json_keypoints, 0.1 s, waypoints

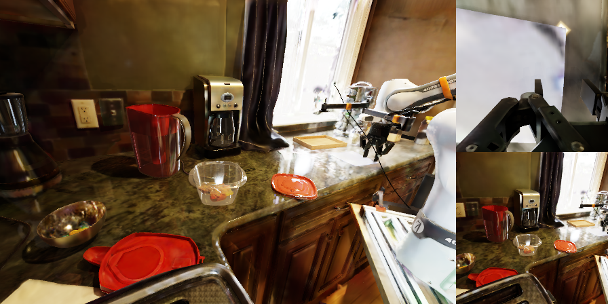R 509 12 34, 0 -1 -100, -75 -66 1, 43. Camera -504 375 362, 88 31 -37, 34 -94 4
{"arm": {"points": [509.1, 13.6, 154.1, 532.8, 33.0, 33.9, 485.6, -8.6, 34.4]}}

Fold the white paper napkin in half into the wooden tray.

{"arm": {"points": [507.3, 16.8, 134.3, 530.2, 37.6, 14.1, 483.0, -4.0, 14.4]}}
